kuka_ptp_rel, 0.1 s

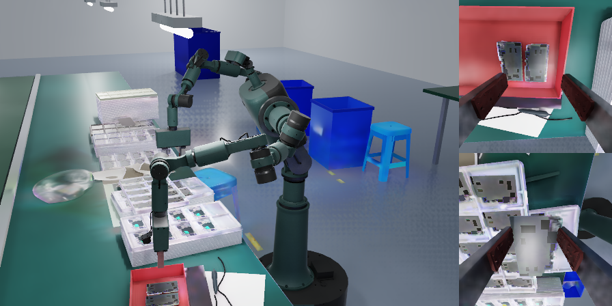R joints 44 105 134 64 131 -55 -39, 607 -72 149, 1 0 -100, -99 -16 -1, 49. L joints -52 30 40 -69 -107 74 -5, 674 674 118, 5 1 -100, 4 -100 -1, 61. Base. Head 11 62. Camera 640 1836 871, -14 -93 -34, -99 15 0

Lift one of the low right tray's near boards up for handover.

R: PTP_REL {A1 -0.14, A2 1.36, A3 0.99, A4 -0.59, A5 -0.37, A6 -0.95, A7 1.45}
R: GRIP(5.5)
L: GRIP(60.8)
SET_base({forward 0.0, left 0.0, turn_left 0.05})
